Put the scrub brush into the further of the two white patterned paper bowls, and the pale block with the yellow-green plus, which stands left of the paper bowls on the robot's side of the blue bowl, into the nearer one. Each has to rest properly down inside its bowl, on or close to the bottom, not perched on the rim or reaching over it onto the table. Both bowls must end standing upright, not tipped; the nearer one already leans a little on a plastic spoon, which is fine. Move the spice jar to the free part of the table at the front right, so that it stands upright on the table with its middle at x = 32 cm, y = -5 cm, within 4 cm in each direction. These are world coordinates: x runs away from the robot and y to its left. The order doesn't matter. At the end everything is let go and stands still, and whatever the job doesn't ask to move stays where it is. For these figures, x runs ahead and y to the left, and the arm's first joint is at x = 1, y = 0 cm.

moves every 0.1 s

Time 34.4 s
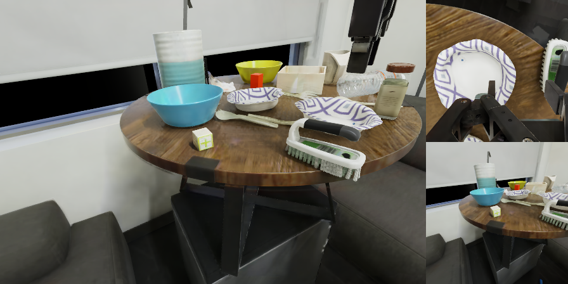C528 R550520328501600501435501424060e648445259

R470501478
R472500480
R475499483
R477499485
R479498486
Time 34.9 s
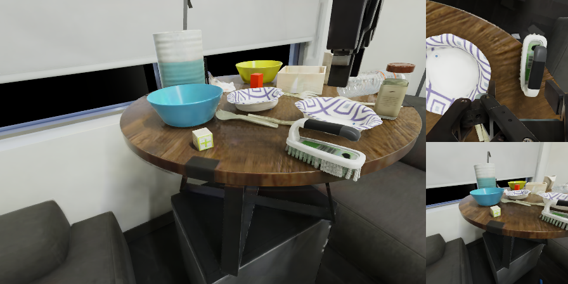C528 R542522321501600501435501424060e645443262

R482498488
R485497489
R487496490
R488496490
R488496490
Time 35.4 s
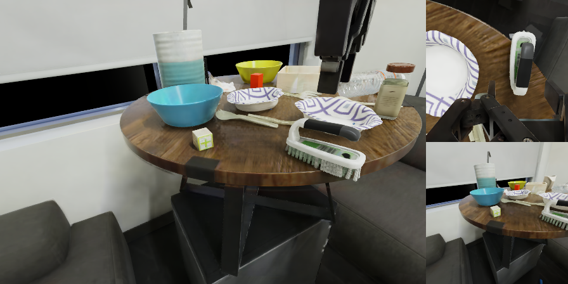C528 R538523319501600501435501424060e643442263

R488496490
R490495492
R492495494
R494495495
R496495496
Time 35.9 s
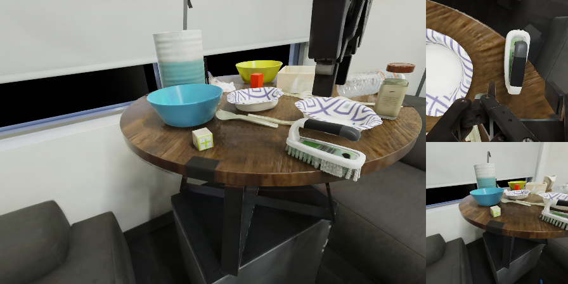C528 R536523317501600501435501424060e642442264

R496494496
R496494496
R497495496
R499497497
R501498499
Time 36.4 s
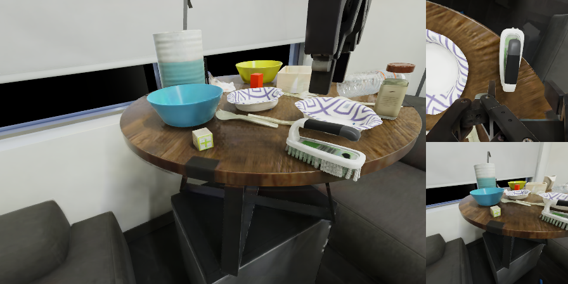C528 R534522316500600501434501425060e642442264

R503499501
R503499501
R503500501
R503500500
R502500500
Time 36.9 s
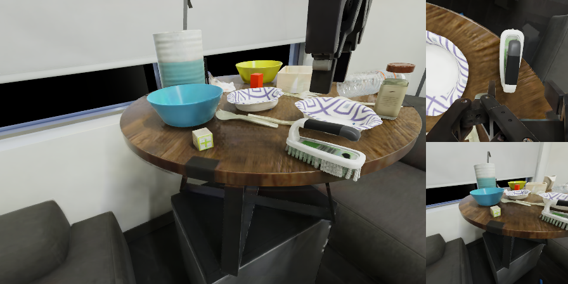C528 R534522316500600500434500425060e642442265

hold
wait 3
R501513502
R502527501501501500500
R501535501501502500500
R500538501501503500500
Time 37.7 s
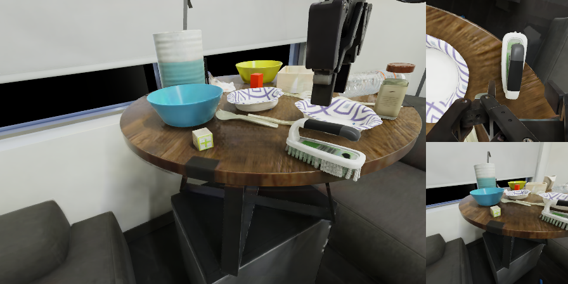C528 R535527316502600499434501425060e641441266

R499537501501504501500
R498534500501505501500
R498528500501504502500
R498523500501504502500
R498516500501503503500
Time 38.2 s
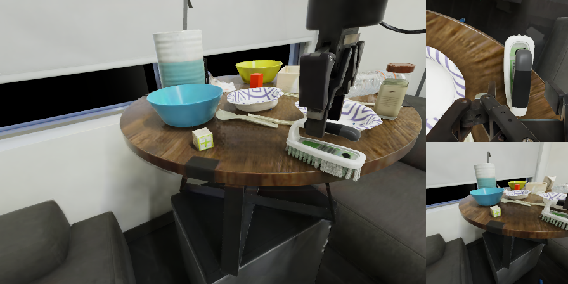C528 R536536316503600499431502427060e639440267

R497512500501503503500
R497509499501502503460
R497507499501502503460
R497507499501501502460
R497506499501501502460
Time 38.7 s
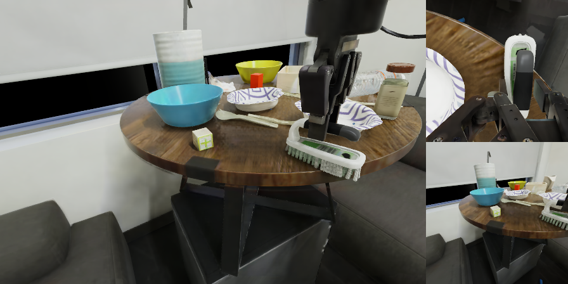C528 R536538316503600500431502428032e639440267

R497506499501501502464
R498506499501502502474
R499506499501502502483
R500505500500501502484
R501498500500501501484
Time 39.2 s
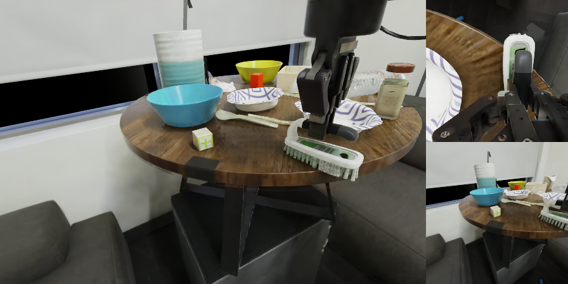C528 R535538316502600501430502429017e639440267

R501490500
R502473500
R502455500
R505445504
R509442508
